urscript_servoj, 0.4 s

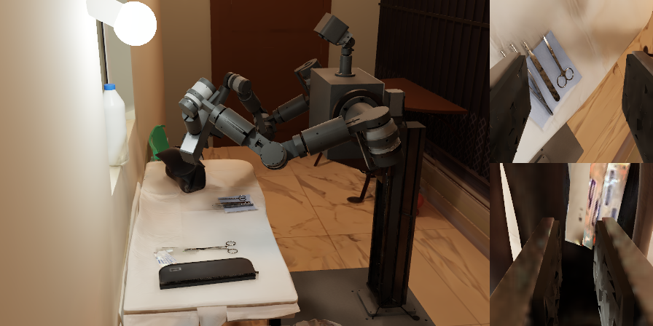R joints 147 -76 54 97 37 -105 -65, 502 -312 145, 47 17 -86, -81 -30 -51, 11. L joints -158 -95 120 -57 -73 95 -19, 488 79 257, -13 -73 -68, -40 -59 71, 36. Camera 526 1775 833, -10 -93 -34, -99 10 0
servoj([2.5704, -1.3266, 0.9400, 1.7005, 0.6476, -1.8316, -1.1329]) # right
rq_move(222) # right
servoj([-2.7509, -1.6579, 2.0942, -0.9998, -1.2755, 1.6558, -0.3262]) # left
rq_move(149) # left

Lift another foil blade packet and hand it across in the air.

servoj([2.5726, -1.3321, 0.9344, 1.6910, 0.6479, -1.8368, -1.1249]) # right
rq_move(225) # right
servoj([-2.7408, -1.6380, 2.1051, -1.0029, -1.2533, 1.6431, -0.2663]) # left
rq_move(152) # left
